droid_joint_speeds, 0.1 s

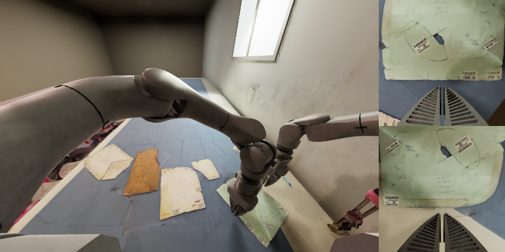R joints 57 -73 -158 -109 -2 3 56, 264 -377 38, 0 0 -100, 83 55 0, 6. L joints -29 -17 117 -83 -162 45 49, 133 -175 39, 0 0 -100, -83 -55 0, 5. Base. Camera -120 25 611, 87 0 -50, 0 -100 0

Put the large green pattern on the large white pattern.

[-0.12, 0.07, 0.01, 0.07, -0.01, 0.01, -0.06, 0.95, 0.09, -0.05, 0.04, 0.08, 0.09, 0.00, -0.07, 0.96, 0.000, 0.000, 0.00]
